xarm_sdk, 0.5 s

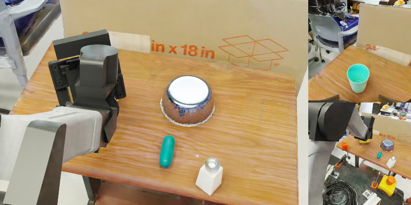R 555 126 58, 76 53 -37, 57 -82 1, 74. Camera 80 -147 639, 62 17 -77, 27 -96 0
arm.set_servo_cartesian([554.7, 125.6, 58.0, 179.2, -68.1, 35.6])
arm.set_gripper_position(850)

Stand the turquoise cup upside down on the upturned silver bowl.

arm.set_servo_cartesian([588.4, 149.0, 42.7, 179.1, -68.1, 35.5])
arm.set_gripper_position(847)
